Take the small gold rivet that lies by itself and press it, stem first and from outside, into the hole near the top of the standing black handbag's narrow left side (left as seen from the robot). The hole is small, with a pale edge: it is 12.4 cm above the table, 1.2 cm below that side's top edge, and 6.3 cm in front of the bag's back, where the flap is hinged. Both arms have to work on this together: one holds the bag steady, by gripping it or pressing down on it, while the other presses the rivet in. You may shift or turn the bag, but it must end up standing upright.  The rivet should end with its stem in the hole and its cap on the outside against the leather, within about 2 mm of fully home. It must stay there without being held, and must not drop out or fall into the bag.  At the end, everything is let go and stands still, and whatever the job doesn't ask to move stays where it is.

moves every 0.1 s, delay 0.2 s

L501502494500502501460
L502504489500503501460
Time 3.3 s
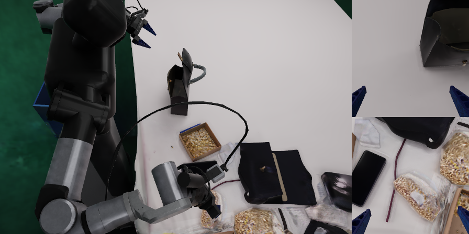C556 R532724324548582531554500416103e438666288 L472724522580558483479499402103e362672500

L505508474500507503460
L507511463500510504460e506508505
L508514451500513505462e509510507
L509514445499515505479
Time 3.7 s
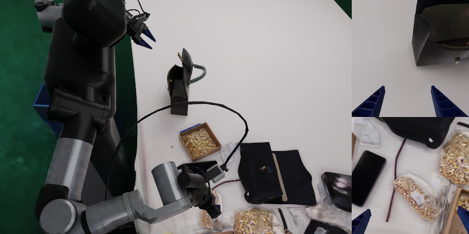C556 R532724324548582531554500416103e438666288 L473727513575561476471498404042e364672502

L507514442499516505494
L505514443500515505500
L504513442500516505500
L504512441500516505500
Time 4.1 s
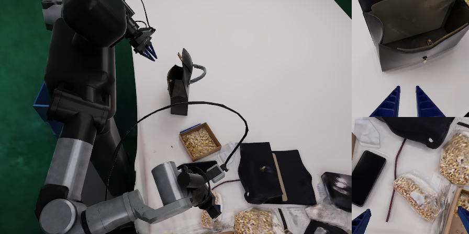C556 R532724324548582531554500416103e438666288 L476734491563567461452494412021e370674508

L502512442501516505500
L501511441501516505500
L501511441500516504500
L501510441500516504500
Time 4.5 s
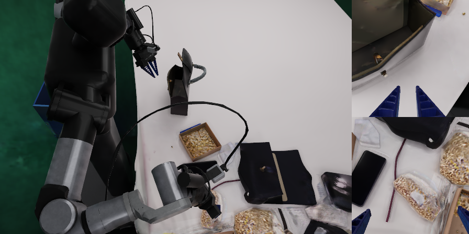C556 R532724324548582531554500416103e438666288 L477739470550572451437491423021e380678516

L502510443501515503500
L505509444502514501500
L507509446502513501500
L509510448502512501500
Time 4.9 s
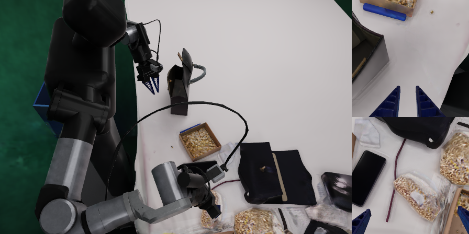C556 R532724324548582531554500416103e438666288 L479744445533576443421488439021e402692517

L511512450503511500500
L513514450504511499500
L516517452505511499500
L518519455507510499500
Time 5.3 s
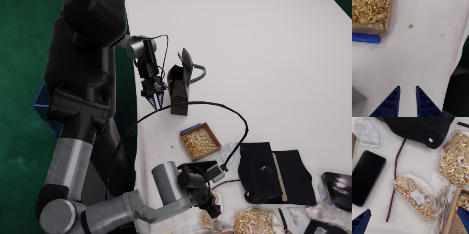C556 R532724324548582531554500416103e438666288 L483749426524578442414490451021e420705509

L519522463508508499500
L519523469507506499500
L517520478507504499500
L514516483506503499500
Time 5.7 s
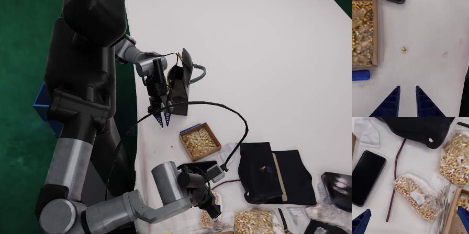C556 R532724324548582531554500416103e438666288 L491758408518584448407497462021e439712492

L509510489504503499500
L505507493503502500500
L503503497
hold
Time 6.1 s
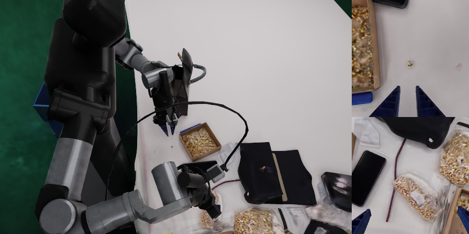C556 R532724324548582531554500416103e438666288 L496763403517587453406500466021e446713485

hold
hold
L500504497500497500500
L500508495500494500500
L498515489499489500500
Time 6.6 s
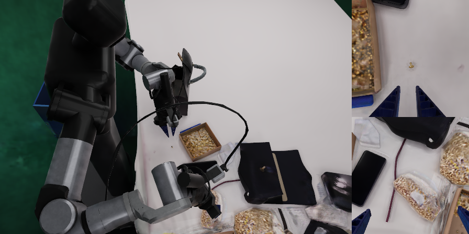C556 R532724324548582531554500416103e438666288 L496764402518587454407500464021e445713483

L499521486499485500500
L497521488500491501500
L498518492500496501500e503500497
L501512496e507497503
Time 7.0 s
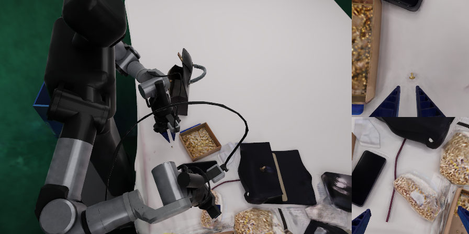C556 R532724324548582531554500416103e438666288 L496771398525587457414500450021e442716479

L501508499
L500503499
hold
hold
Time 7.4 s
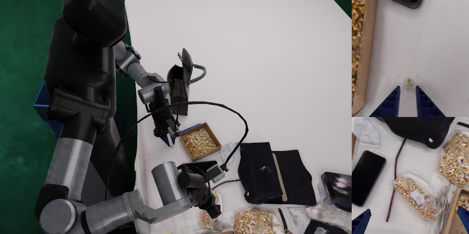C556 R532724324548582531554500416103e438666288 L497774397526587457415500448021e443716478

hold
L500500499
L500501499
L500502499
L500503500
L500503500e507496505
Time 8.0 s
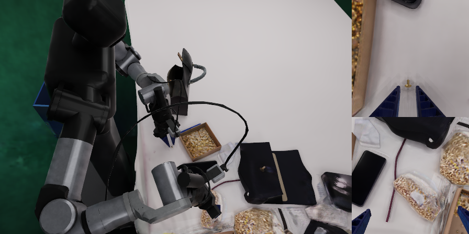C556 R532724324548582531554500416103e438666288 L497774397526587457415500448021e443716478

L499503500e508495506
hold
hold
hold
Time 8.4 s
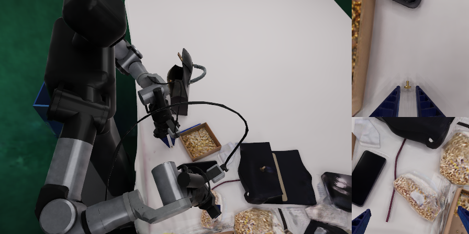C556 R532724324548582531554500416103e438666288 L497775396526587457414500448021e445715479

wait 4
L500500500500500500492
L500500500500500500492
L500500500500500500488
L500500500500500500490
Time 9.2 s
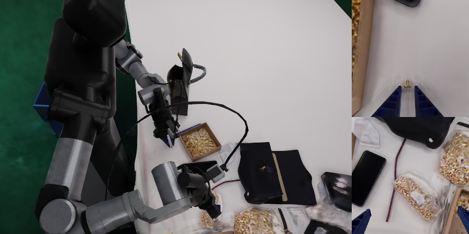C556 R532724324548582531554500416103e438666288 L497775396526587457415500448016e445715480

L500500500500500500493
L500500500500500500494
L500500500500500500495
L500500500500500500495
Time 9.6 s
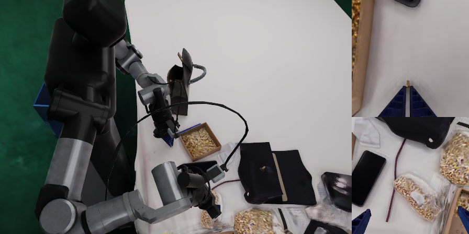C556 R532724324548582531554500416103e438666288 L497775396526587457415500448006e445715480

L500497500
L500495500
L501490500
L501487500
L501489499
L501492500e508495504
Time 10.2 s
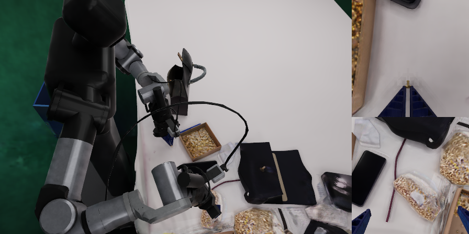C556 R532724324548582531554500416103e438666288 L496773397526587457415500448007e446714480

L500496500e507496504
L501498500
hold
hold
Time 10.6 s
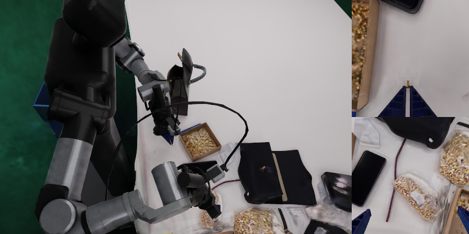C556 R532724324548582531554500416103e438666288 L497770397526587457415500448007e447713481

hold
R499501505500499500460 L497499503499501498494
R498502509501498500460 L494498506499502497494
R496504522501494500460 L485497515498506494494
R494505532502491500464 L479494521496509491494
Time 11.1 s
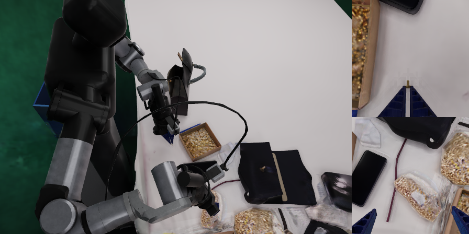C556 R532725326548582532555500417071e438666288 L496770398527586456414501449007e445712486

R491506540502489500477 L471493529496511491494
R490507544502489500491 L468490531495513490494
R489507546502488500500 L470490536496512489494
R488506546503488499500 L471491538497512490494
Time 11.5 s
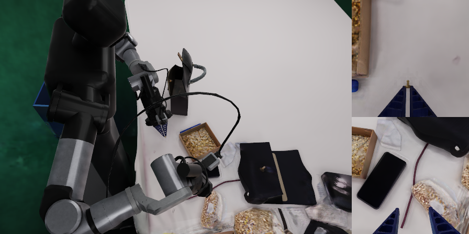C556 R529727338544581539565502424036e440667289 L487767407531580448408510461007e436709500

R487506545503488499500 L475492540498511491494
R487506546503488500500 L478494542499510492494e471456537
R487505546502488500500 L483497543500510492494e478454531
R486504546502488499500 L488498544500509492494
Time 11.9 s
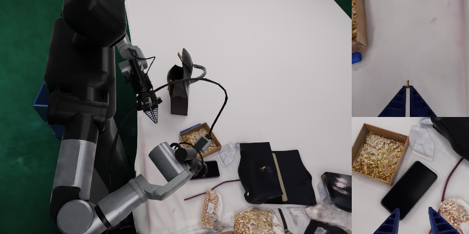C556 R524730359535579550578505438036e446670290 L475763426533572438405525479007e422691521

R485504546503488499500 L493500545501509493494
R484503546503488500500 L496502546502508493494
R484503545502488500500 L502502548502508492494
R484502545503488499500 L502502547502509493494
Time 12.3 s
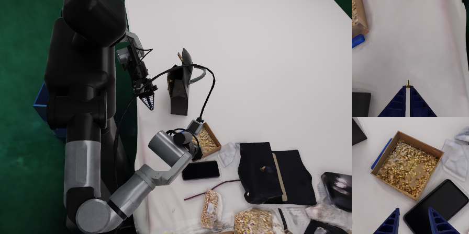C556 R518732378527577558587506452036e453675293 L472762444532568434407536492007e421671531

R490501527502493499500 L503502531502505495494
R489501527501493499500 L504502533502506495494
R485501537502490499500 L505499542501509493494
R481500545503488500500 L510500556504510491494
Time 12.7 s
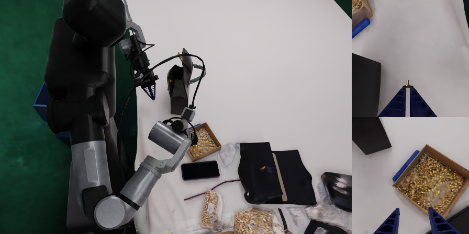C556 R513733391520575563593506463036e461682298 L473762458531565430410544501007e428658533

R482501544502488499500 L511498554503510491494
R483501544502489499500 L513495555503510491494
R482501543502489499500 L515493556503511491494
R483502543502489499500 L518491554503511491494e498508500
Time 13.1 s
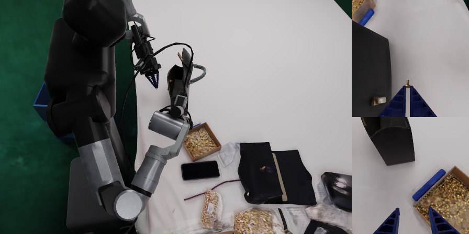C556 R506733407511573568597506477036e467689306 L476760477529563428417554514007e431653533

R483502543502490499500 L521490550503511490494e499513500
R485503543501490499500 L526487543502510490494
R485504544501490499500 L528486538503510490494
R488505544501491499500 L534484529503510490494
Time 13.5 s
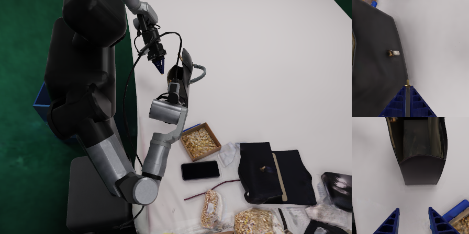C556 R499734425502571571600505492036e475696319 L484755497525561425429565528007e433655532

R489507544500492499500 L538483522502510490494
R492508541500494498500 L539482511501510490494
R494509538500494498500 L538483506502509490494
R496508530499496498500 L532486500501507492494
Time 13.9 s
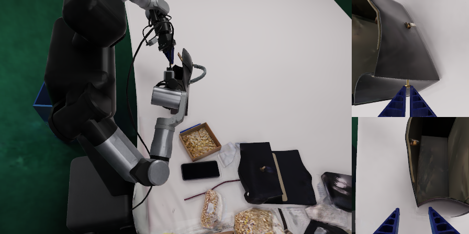C556 R493736446494570571600502505036e482701336 L499747507522559422446574541007e443663528

R499507524499497498500 L526489498501506494494
R499505516 L516494498501504496494
R500504510 L511495499500502497494
R500502504 L504498500
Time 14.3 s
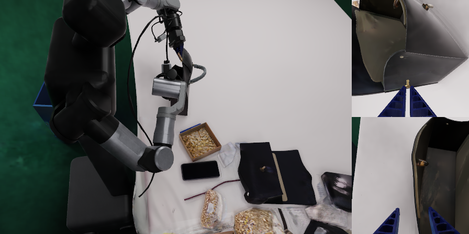C556 R492738455492570571599500510036e484702346 L509742506520557421456578545007e451668523

L502500500
hold
hold
hold
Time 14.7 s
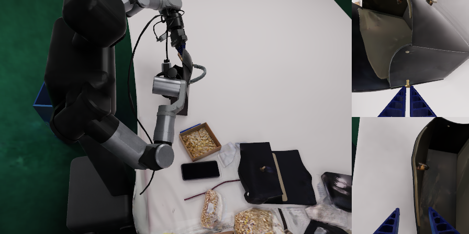C556 R492739457492570571599500510036e484702348 L510742506520557420458578546007e454670521

hold
R500502502
R500504504
R500509509
R500513512
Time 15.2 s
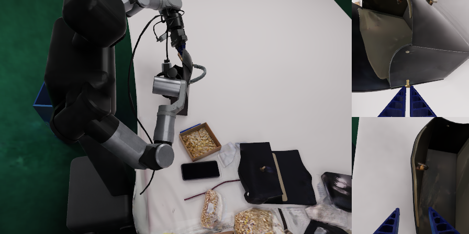C556 R492740457493570571599500510036e484703349 L510742506520557420458579546007e454670521

R500514508
R500514503
R499511501
R498507500
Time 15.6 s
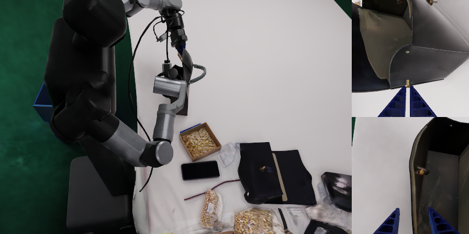C556 R493745461493570571599500511036e483704351 L510742506520557420458579546007e454670521

R499503500
hold
hold
hold
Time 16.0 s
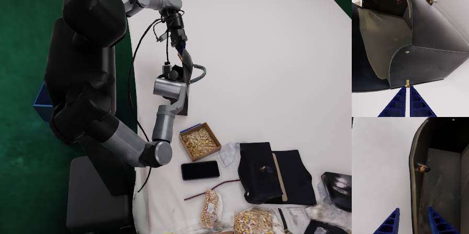C556 R493746461493570571599500511036e482704351 L510742506520557420458579546007e453670522

R499501500500499500464 L499501498
R499500500500499500464 L498501495
R499500500500500501479 L495502489
L493503485
R500500500500500500496 L492504485
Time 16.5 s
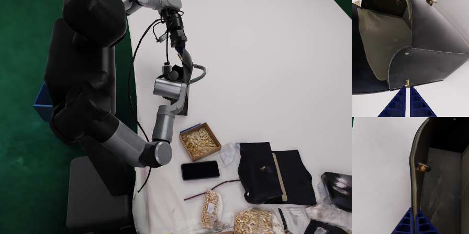C556 R492747461492570571599500511005e482704351 L510742505521557421458579546007e451667524

R500500500500500500495 L493503487
L495502491
L497501494
Re504496499 L499501498
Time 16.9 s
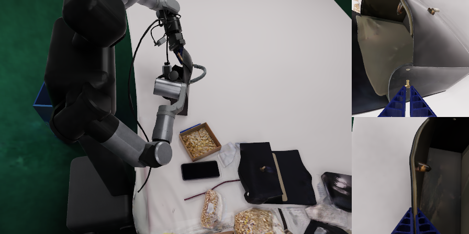C556 R492747461492570571599500511005e482704351 L508743500520557420458579545007e448664526

Re504496499
hold
hold
hold
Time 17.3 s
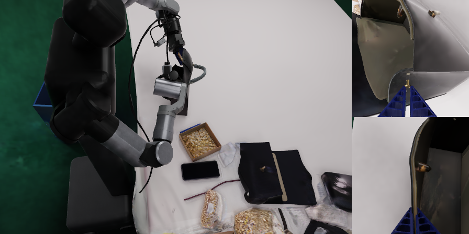C556 R492747461492570571599500511005e483704351 L507744499520557420458579545007e447663527

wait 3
L499500499
L498500499
L497500498
L497501497
L498501497
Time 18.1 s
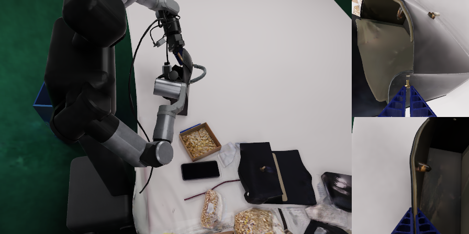C556 R492747461492570571599500511005e483704351 L507744499520557420458579546007e447663527

L498501496
L498501498
L498500498
hold
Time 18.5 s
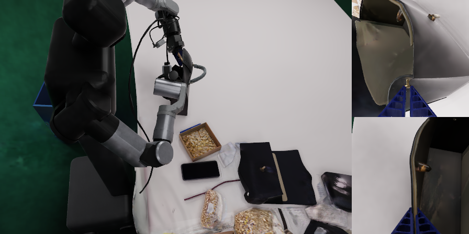C556 R492747461492570571599500511005e483704351 L506744498520557420458578546007e446662527

hold
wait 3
L499500498
L499501497
L498501496
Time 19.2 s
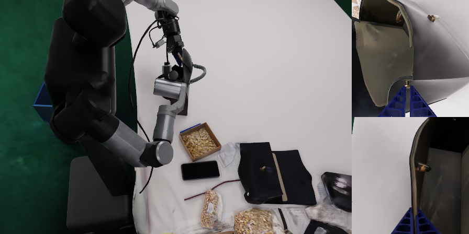C556 R492747461492570571599500511005e483704351 L506744497520557420458578546007e446661527

L499501497
L499500497
L499500498
L499500498
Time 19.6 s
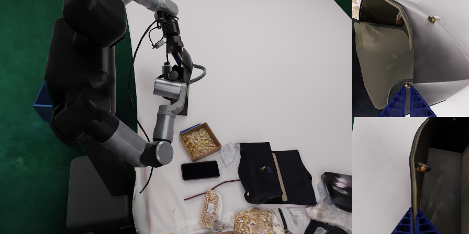C556 R492747461492570571599500511005e483704351 L506745497520557421458578546007e446661528

L499500498
L499500498
L499500498
L499500498
L499500498
L499500498
L499500498
L499500498
L499500498
L499500498
L499500498
L499500498500500500514
L499500498500500500514
L501499500500500500511
L502498502
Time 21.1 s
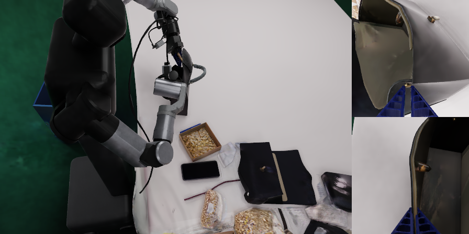C556 R492747461492571570599500511005e483704351 L505745497521558421458578546017e445661528

L505497508
L509496515
L512495521
L512495522
